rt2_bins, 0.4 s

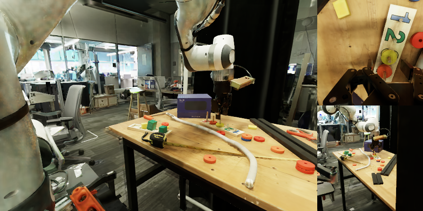R 731 72 62, 11 1 -99, -99 0 -11, 54. Camera 53 -282 267, 63 75 -21, 76 -64 -2

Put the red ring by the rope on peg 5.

0 115 119 129 126 132 186 93
